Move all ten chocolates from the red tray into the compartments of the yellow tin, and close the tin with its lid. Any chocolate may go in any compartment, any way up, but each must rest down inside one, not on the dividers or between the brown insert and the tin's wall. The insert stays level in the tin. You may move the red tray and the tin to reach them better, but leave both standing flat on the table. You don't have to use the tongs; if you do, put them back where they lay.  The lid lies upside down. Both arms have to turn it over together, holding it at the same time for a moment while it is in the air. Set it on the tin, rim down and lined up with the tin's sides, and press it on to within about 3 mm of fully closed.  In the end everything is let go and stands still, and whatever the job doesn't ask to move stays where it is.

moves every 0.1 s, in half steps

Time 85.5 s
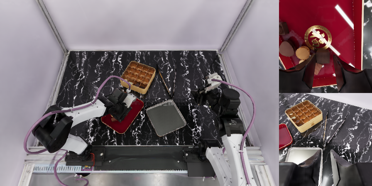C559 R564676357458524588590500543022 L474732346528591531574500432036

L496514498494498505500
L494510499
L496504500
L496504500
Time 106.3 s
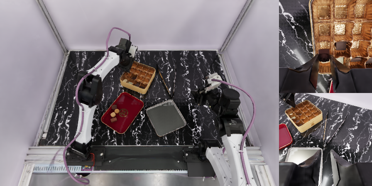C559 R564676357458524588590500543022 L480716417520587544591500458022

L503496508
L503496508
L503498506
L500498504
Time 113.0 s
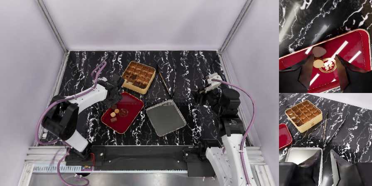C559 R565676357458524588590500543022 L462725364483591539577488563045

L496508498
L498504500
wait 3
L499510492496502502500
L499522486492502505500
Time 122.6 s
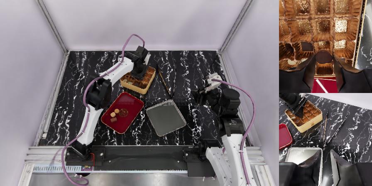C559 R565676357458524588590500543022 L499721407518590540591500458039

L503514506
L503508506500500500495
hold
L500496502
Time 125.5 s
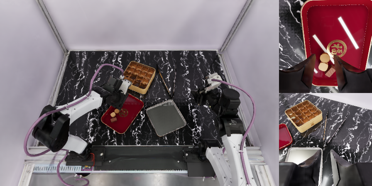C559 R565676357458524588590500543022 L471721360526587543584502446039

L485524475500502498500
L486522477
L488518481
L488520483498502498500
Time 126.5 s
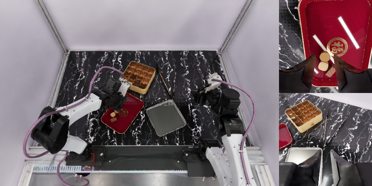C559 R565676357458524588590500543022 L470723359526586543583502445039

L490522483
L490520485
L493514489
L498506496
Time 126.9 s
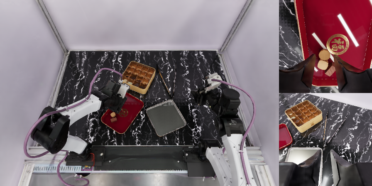C559 R565676357458524588590500543022 L468725357526588541583501445039

hold
hold
hold
hold
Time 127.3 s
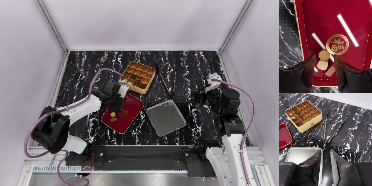C559 R565676357458524588590500543022 L469725357526588541583501445039

hold
L496510496496498502500
L492522497492498505500
L489532493489498507500
L489538489487498507500
L493536487487498507500
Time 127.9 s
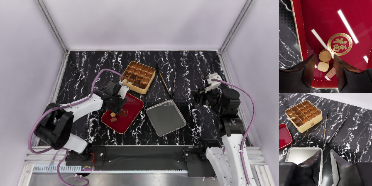C559 R565676357458524588590500543022 L467730356523590536584500446039

L493534487487500507500
L497524490490500505500
L499514494494500503500
L500504498
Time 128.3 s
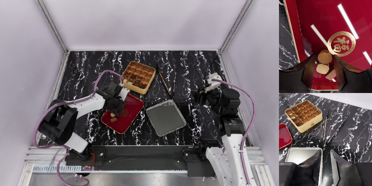C559 R565676357458524588590500543022 L466733355521592532584500446039

hold
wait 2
L500502498500500502494
L500502498500500502494
L500502498500500502488
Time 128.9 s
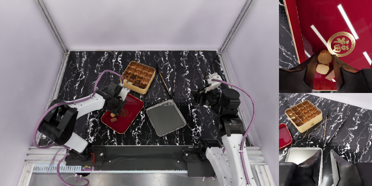C559 R565676357458524588590500543022 L467733355521592532584500446032

L500500498500500502488
L500500498500500502488
L500500498500500502488
L498500498500498500494
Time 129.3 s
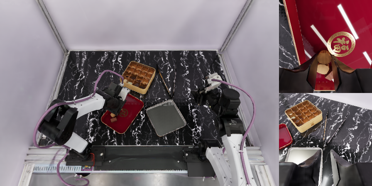C559 R565676357458524588590500543022 L467733355521592532584500446027

L498500498500498500494
L500478500500500500494
L502456502504500498504
L509422509
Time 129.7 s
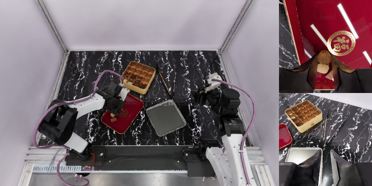C559 R565676357458524588590500543022 L466733354520593531584500446027

L518386520506496495500
L539370548508494495500
L552374561506492495500
L556410561502492498500
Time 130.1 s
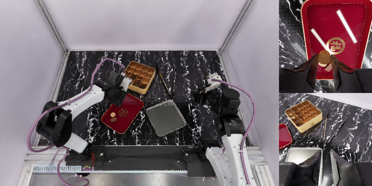C559 R565676357458524588590500543022 L472716362524590536584500447027

L554448555498490500500
L547472549496490502500
L552476555500490500500
L559474568506490497500
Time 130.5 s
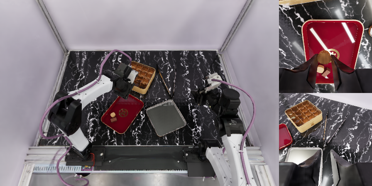C559 R565676357458524588590500543022 L480714370522591534586499449027

L564474572508490497500
L564476574508490497500
L566478574508490495500
L564478572508490495500
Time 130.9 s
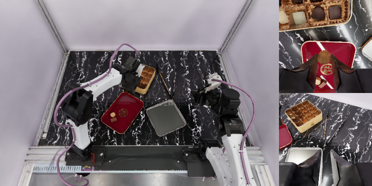C559 R565676357458524588590500543022 L490714381522591537587499451027

L562478572508490495500
L564478574508490497500
L563478570508490497500
L557484563508490497500
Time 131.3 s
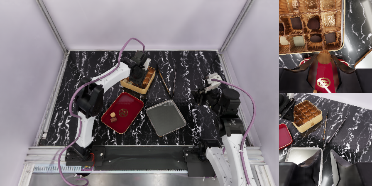C559 R565676357458524588590500543022 L499714393522589540589499454027

L547488551506490497500
L539488542506492497500
L532484537506492497500
L527482529506494497500
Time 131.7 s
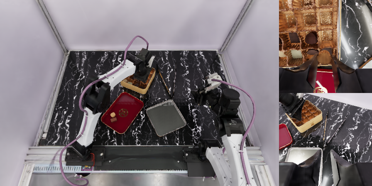C559 R565676357458524588590500543022 L505716399521589541590498456027

L522480522506494497500
L520480518506496499500
L520482516504496500500
L520482518506496499500
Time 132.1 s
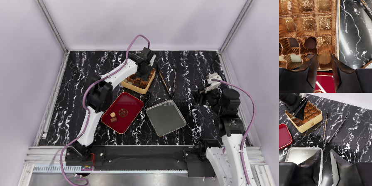C559 R565676357458524588590500543022 L507717402521589541590499457027

L520484518506496497500
L518486516506496497500
L518484516506496497500
L516480514506496497500
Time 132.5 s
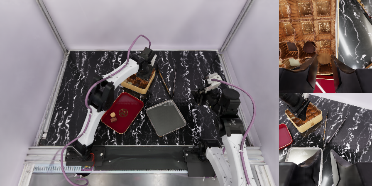C559 R565676357458524588590500543022 L508718403521589541590498457027

L513476511506496497500
L511474509506496497500
L511474509506496497500
L511474509506496497500
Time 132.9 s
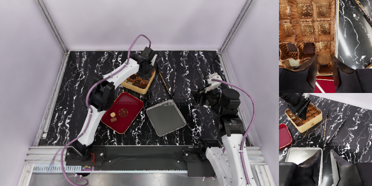C559 R565676357458524588590500543022 L509717404521588542591498458027

L509478507
L504488502
hold
hold
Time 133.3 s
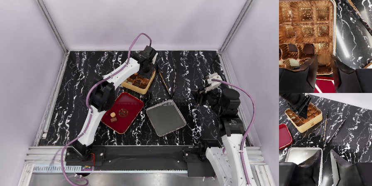C559 R565676357458524588590500543022 L510715404521587544591498459027

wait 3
L498510500498500502500
L494520499496500504500
L494530499494500505500
L494538497492500505500
L494542497492500505500
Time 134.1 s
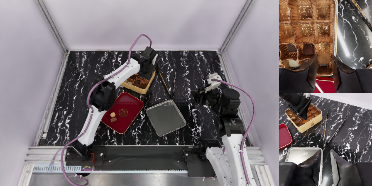C559 R565676357458524588590500543022 L509718404520588543591499459027

L494544497493500507500
L496534496494500505500
L496524496494502503500
L498516498
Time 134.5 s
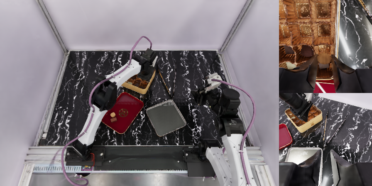C559 R565676357458524588590500543022 L509721404518589541591500459027

L498510498
L498510498
L498510498
L498508498498502500514
L498506498498502500505
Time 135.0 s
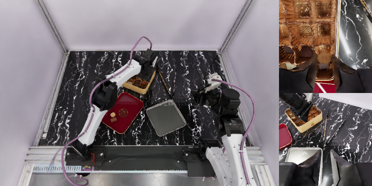C559 R565676357458524588590500543022 L509722404518590540591500459032

L498504498
L498504498498500500495
L500504498
L500504498
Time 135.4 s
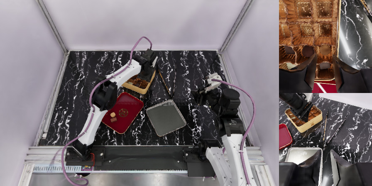C559 R565676357458524588590500543022 L509722404518590540591500459032

hold
L500482500
L500460500
L486418483506490495500
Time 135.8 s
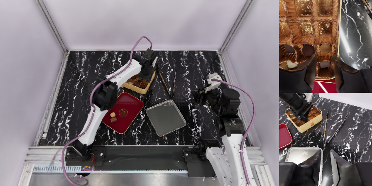C559 R565676357458524588590500543022 L509721403517590539591500459032

L470382467509482491500
L448400443509472489500
L435412432511462487500
L435438436513458487500
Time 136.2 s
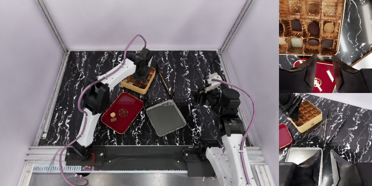C559 R565676357458524588590500543022 L501712393515591539595498468032

L443466450513456487500
L445488455513454487500
L445496455511454489500
L443490456511454489500
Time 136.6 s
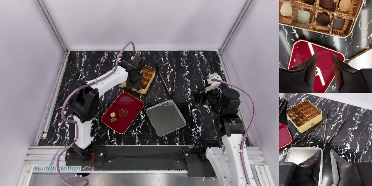C559 R565676357458524588590500543022 L492714382510591539599496485032

L443482458515452488500
L443482458515452488500
L439488454515452488500
L437492454513452491500
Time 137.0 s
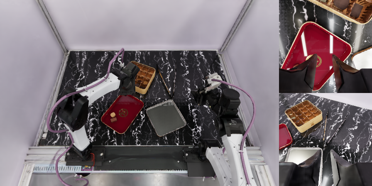C559 R565676357458524588590500543022 L483714372505591542600493504032

L437496452511454491500
L437500452511452491500
L435506450511452493500
L437510454511452493500
